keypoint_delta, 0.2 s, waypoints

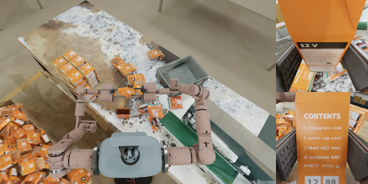R -20 1115 607, -98 18 5, 1 -22 98, 46. L -97 1149 616, 99 11 1, -1 22 -98, 47. Camera 1376, 2 88 48, 100 -2 0

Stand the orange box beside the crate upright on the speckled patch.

R500498500500499505500501496 L501500500500499503500501495
